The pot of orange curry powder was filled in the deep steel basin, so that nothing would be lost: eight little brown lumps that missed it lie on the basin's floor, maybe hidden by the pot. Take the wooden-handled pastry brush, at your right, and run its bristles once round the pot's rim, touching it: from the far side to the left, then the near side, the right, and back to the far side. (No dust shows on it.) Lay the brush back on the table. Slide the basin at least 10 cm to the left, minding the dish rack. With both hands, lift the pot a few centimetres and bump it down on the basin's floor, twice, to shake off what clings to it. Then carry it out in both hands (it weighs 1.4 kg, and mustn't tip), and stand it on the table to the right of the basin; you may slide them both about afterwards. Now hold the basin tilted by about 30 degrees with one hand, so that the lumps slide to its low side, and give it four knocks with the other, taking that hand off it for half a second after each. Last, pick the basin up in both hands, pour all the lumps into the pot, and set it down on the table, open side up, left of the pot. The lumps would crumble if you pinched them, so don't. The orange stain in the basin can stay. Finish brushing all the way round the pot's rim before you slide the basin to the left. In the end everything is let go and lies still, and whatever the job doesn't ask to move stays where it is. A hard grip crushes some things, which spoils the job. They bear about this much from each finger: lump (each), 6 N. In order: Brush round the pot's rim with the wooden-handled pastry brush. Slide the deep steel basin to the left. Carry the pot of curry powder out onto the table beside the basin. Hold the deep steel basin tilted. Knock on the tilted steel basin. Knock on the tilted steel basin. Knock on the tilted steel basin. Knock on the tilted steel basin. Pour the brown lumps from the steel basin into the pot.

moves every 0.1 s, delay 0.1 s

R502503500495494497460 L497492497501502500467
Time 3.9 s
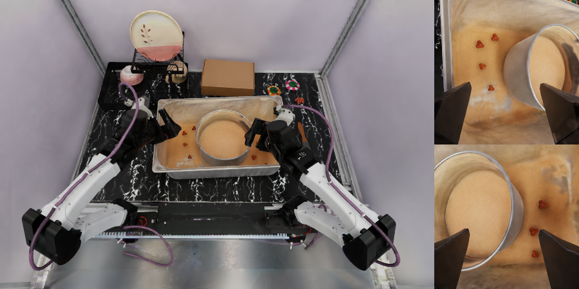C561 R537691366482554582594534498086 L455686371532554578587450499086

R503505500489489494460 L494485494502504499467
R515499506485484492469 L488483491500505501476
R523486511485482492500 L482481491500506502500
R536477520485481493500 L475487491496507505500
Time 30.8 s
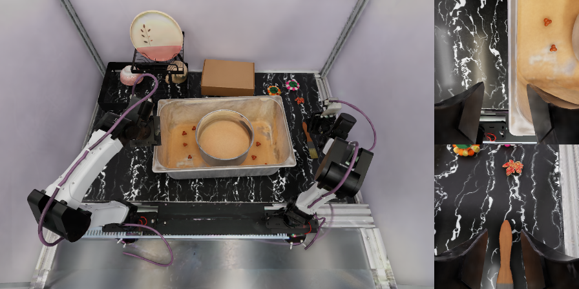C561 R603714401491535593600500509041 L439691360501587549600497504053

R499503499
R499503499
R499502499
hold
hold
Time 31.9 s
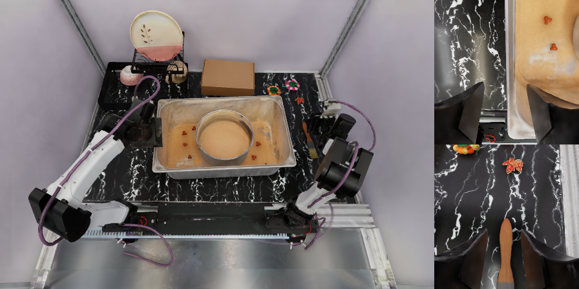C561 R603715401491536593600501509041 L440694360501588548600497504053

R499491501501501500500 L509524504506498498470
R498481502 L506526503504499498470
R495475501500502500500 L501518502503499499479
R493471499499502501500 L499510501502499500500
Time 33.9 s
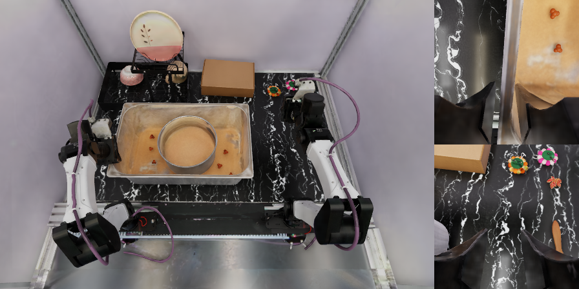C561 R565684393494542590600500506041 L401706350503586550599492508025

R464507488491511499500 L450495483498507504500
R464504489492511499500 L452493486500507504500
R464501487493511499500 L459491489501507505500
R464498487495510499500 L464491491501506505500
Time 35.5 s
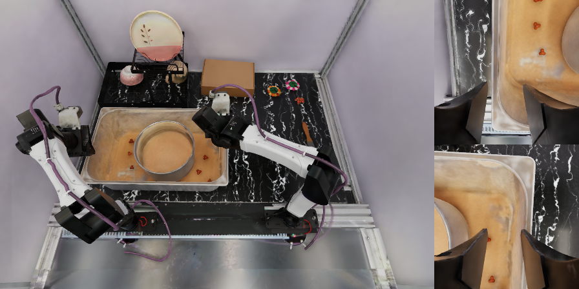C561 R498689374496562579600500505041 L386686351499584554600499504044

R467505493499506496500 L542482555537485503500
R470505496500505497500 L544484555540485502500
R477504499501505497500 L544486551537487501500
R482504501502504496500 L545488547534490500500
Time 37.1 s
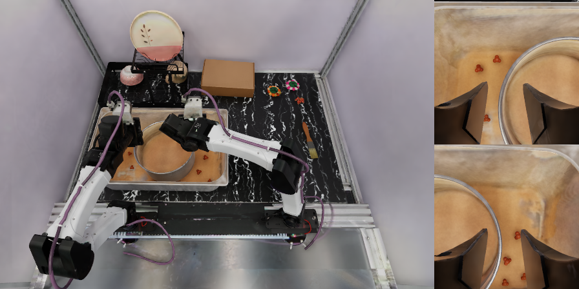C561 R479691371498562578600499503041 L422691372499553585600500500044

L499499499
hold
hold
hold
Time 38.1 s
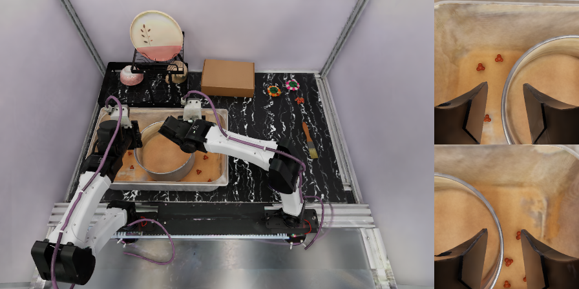C561 R478695371499563578600499502041 L420693371498550587600499503044

R492538496 L500530503
R497535499 L502533503499503501500
R500532499501500501500 L502532503498502501500
R502523499 L502521502
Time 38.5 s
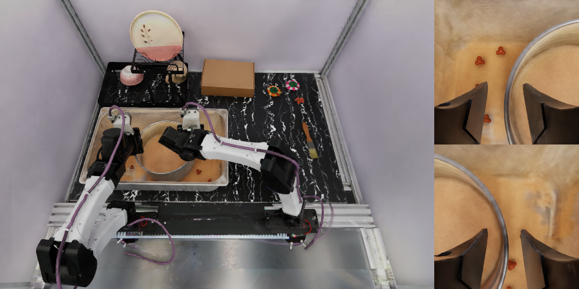C561 R477706369500563578600498502041 L419703369497551586600500503044

R502515499 L502513502499502501500
R501506499 L502502502
R500501499 L502496503
R501500499501499500460 L502497502501503500460
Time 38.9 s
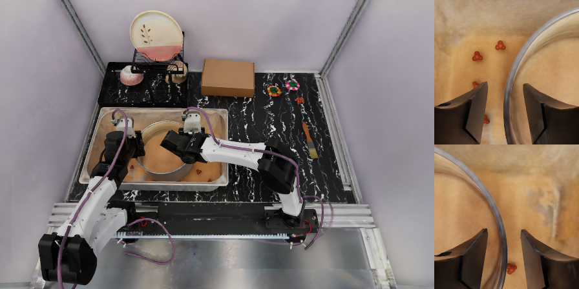C561 R477709369499563578600499502041 L419708369497552585600500503044

R501500499501499500460 L502497502500503500460
R501500499501499500472 L502497502500502501468
R506500500501500497495 L498498501500501503494
R506500500501500497495 L499498501500501502495
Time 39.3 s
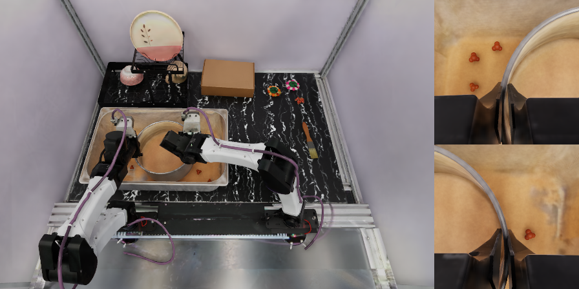C561 R476709369497563578600501502006 L420707370500552585600498502006

R506500501501500497495 L499498501500501502495
R504487500503500500495 L499483502505501502495
R502474499505501503495 L499468503509500502495
R503463500506501504495 L500460505510500502495
R504453502506502504495 L500453509510500501495
R506443503506502504495 L500443513510500501495
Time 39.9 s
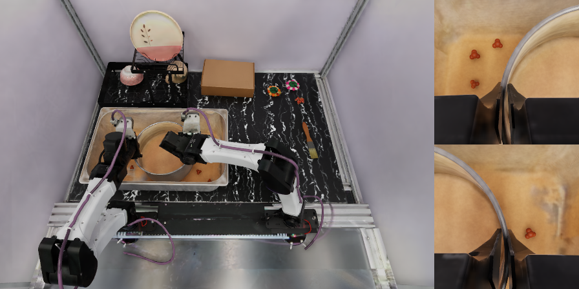C561 R476709368497563577600501502007 L420707368500553585600498502005

R507434505507502503495 L499433515511500501495
R505431507508502504495 L500427517514500501495
R504432508509502505495 L499425518516500501495
R503445509510502506494 L500435519518499501495
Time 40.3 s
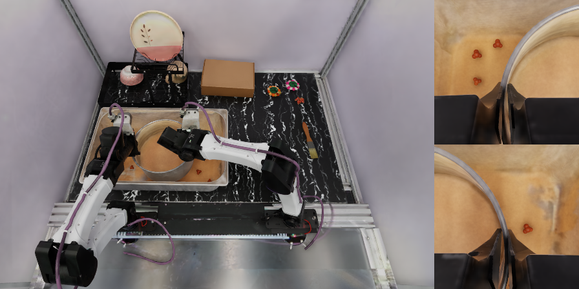C561 R476703367498565576600500502007 L420700367500556583600498501005

R501456510510502507494 L500443519520499500495
R499469511511502508494 L500453521522499500495
R496476512512502509494 L499458522524499500495
R496485512512502509494 L500466523524499500495
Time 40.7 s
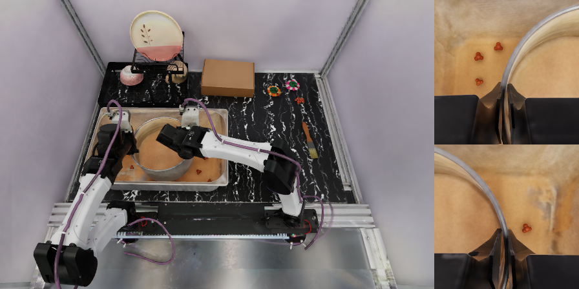C561 R476700367498565576600501502007 L420698368500555583600499501005

R496491512511502507494 L501473523523499500495
R497490511511502506494 L502474524522500499495
R498489511511502506495 L501474524521500499495
R497491511511502506495 L500474525521499500495
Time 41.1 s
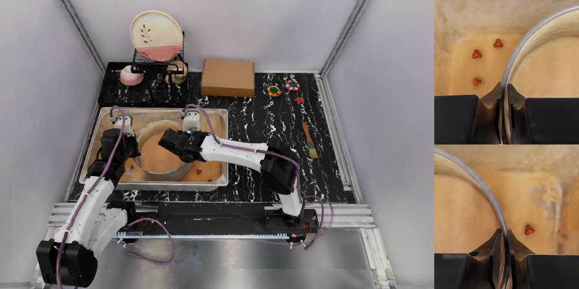C561 R476707367497564576600502502007 L420704368500555584600499501005

R496492512511502506495 L501475525520499500495
R499493509509501503495 L500481520515500501495
R501498504505500501495 L500491513510499501495
R504482502504500501495 L500480510509499501495
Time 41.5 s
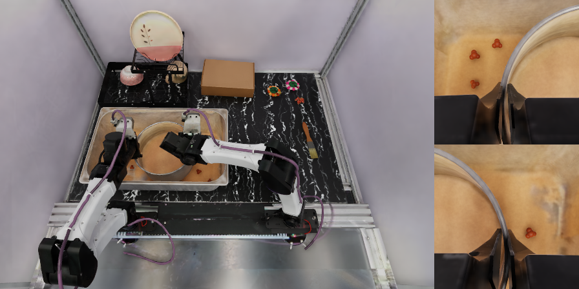C561 R476709368497562578600502502006 L420707368500552585600499501005

R507466501504500502495 L499470507508499501495
R508451501504501502495 L499455508507499501495
R509436501503501502495 L498441509507499501495
R506429503504501503495 L499429512509499501495
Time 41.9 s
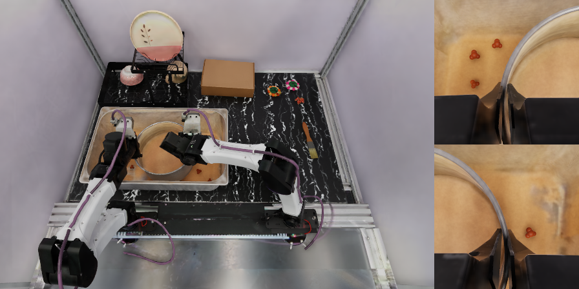C561 R476708368497563578600502502006 L420706368500553585600498501005

R505427507507501503495 L499422517514499501495
R502442509509501505495 L499433518517499501495
R500456509510501506495 L499443518520499501495
R498470509511501507495 L499455519521499500495
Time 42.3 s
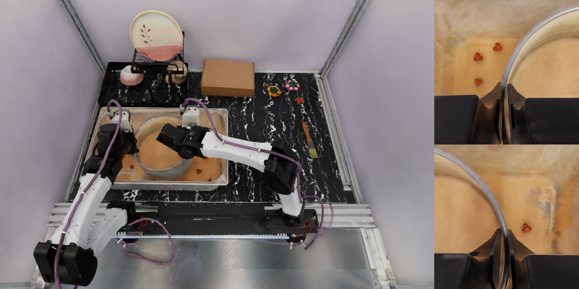C561 R476699368498565576600501501007 L420697368500555584600498501005

R495477511511501509495 L499459521523499500495
R495487511511501508495 L499468521523499500495
R496492510511501507495 L500474522522499500495
R497492510511501506495 L501475523521500500495
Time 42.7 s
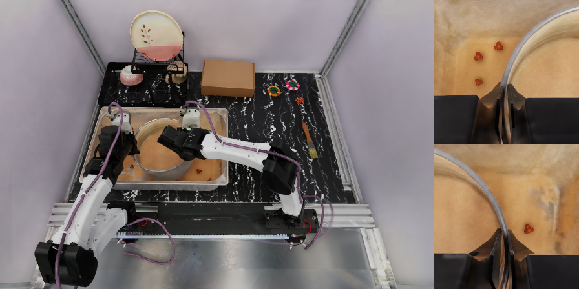C561 R476703368498564577600502501006 L420700368500554584600499501005

R497491510510501505495 L501475523520500500495
R497491511510501505495 L501475524520500500495
R497492511510502504495 L501476524520500500495
R498494509508501502495 L500485520514500500495
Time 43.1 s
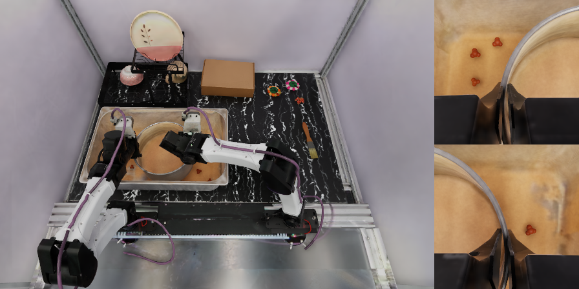C561 R476709368497564577600503501006 L420706368500553585600499501005

R499498506505500501495 L500494515508499501496
R502482506504499501495 L498486513506499501496
R505468507504499501495 L498478512505499501496
R505465507504499501495 L498475512505499501496
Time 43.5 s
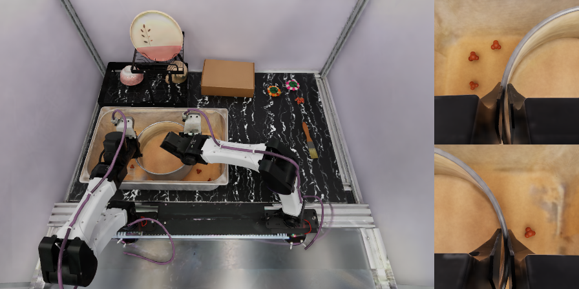C561 R476709368498562578600502501006 L420707369501551586600498500005

R509447505503500500495 L498458511504498501496
R512429502503499500495 L497443509504497501496
R517415502503499499495 L497426507503495502496
R515424504506500500495 L495433509507495503496
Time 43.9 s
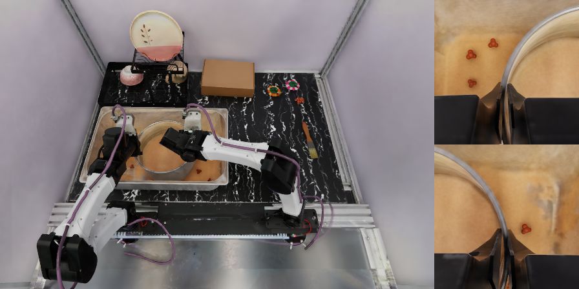C561 R477705368499566575600500501006 L421703369503556583600497499005

R520422504505500499495 L495428509507494503496
R524423503504500498495 L498426508507492503496
R523433503504499498495 L497435508507492503496
R524431504505499498495 L497427509509491503496
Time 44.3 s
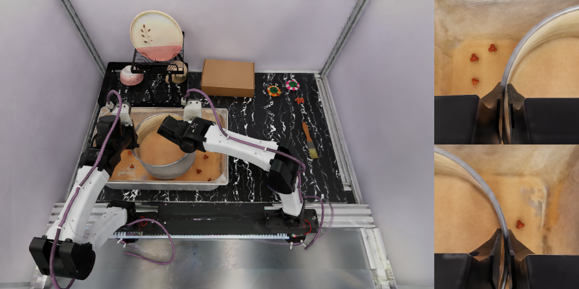C561 R479690368499567574600500501006 L423689369503558581600497499005

R527434502504498497495 L499430507508490503496
R532428500503498497495 L504423506507490503496
R534427502504498498495 L507423508509490503496
R533434502504498498495 L508430508508490503496
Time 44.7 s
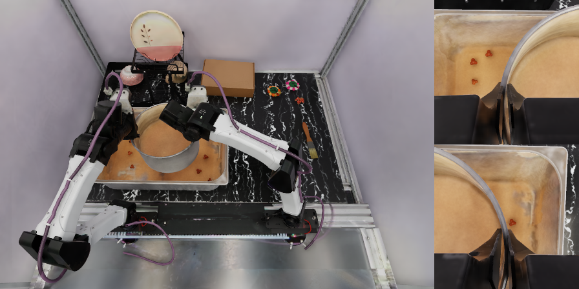C561 R484675369499568574600500501006 L428674370503559581600497499004

R526447502504498500495 L509442507509493502496
R518456503505499503495 L511449506510496501496
R510470503505498503495 L503462506510496502496
R505477503505498503495 L497469505509495502496
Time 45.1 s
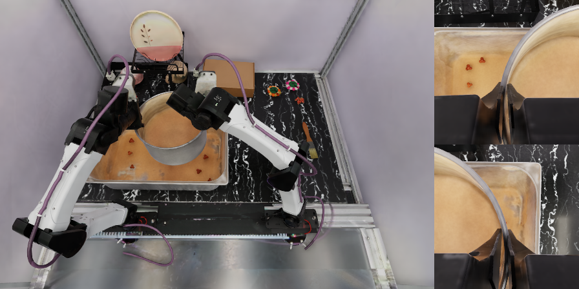C561 R491663369500567574600500500006 L435662370504558581600496498004

R502480503505498503495 L495472506510495501496
R502479504506498503495 L495471507510495501496
R502479504506498503495 L495471508511495501496
R502478504506498503495 L495471508511496501496
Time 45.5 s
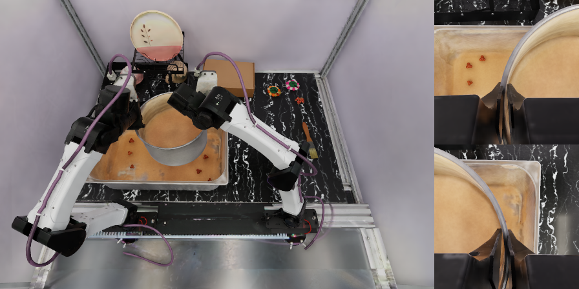C561 R491663369500568573600500500006 L435662370503559580600497498004

R502479504506499503495 L495472508511496501496
R503481503506499502495 L496475508510496500496
R503486502504500502495 L496481508508497500496
R504491501503500501495 L497487507506498499496
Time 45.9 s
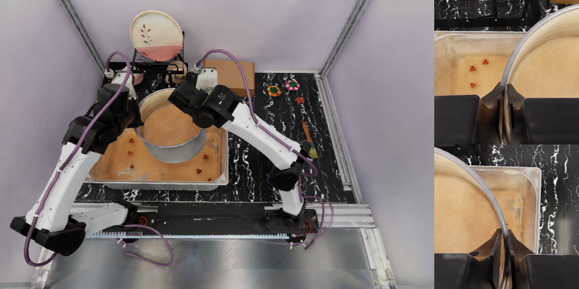C561 R490660370497565576600502502006 L434658370501556583600499500004

R505494499 L498491507505498499496
R505495499 L500492506505499498496
R505496498 L500494505504499498496
R504499497 L499496503503498499496
